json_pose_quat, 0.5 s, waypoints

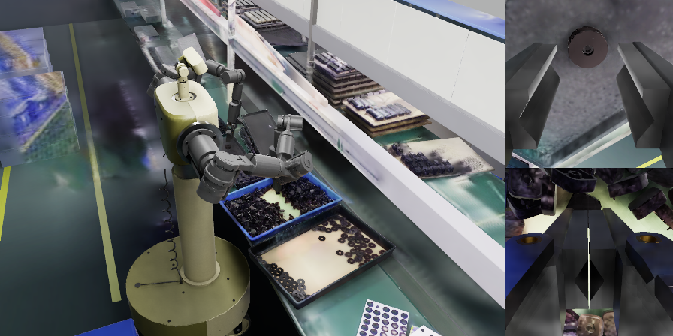R 379 -35 38, 0 1 -100, 34 -94 -1, 1. L 309 406 72, -18 0 -98, -61 -79 11, 32. Camera -334 -1516 1267, 31 77 -56, 93 -37 0
{"right": {"position": [0.379, -0.035, 0.038], "rotation": [0.007, -0.985, -0.175, -0.003], "gripper": 0.001}, "left": {"position": [0.309, 0.406, 0.072], "rotation": [0.028, 0.942, -0.324, -0.084], "gripper": 0.032}}

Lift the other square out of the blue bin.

{"right": {"position": [0.377, -0.036, 0.019], "rotation": [0.007, -0.984, -0.180, -0.003], "gripper": 0.002}, "left": {"position": [0.318, 0.406, 0.106], "rotation": [0.027, 0.942, -0.323, -0.086], "gripper": 0.033}}
